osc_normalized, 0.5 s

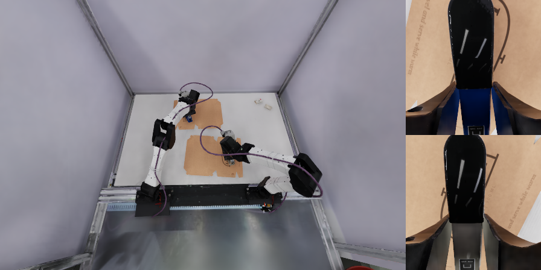R 222 -127 55, 54 10 -83, 25 -97 5, 37. L 536 129 45, 54 25 -80, 38 -93 -4, 37. Camera -140 39 951, 49 -1 -87, -3 -100 0

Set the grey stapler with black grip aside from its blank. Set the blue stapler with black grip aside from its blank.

[0.179, -0.171, -0.081, -0.047, 0.089, -0.052, 1.00, 0.023, 0.070, 0.071, 0.013, 0.002, -0.017, 1.00]
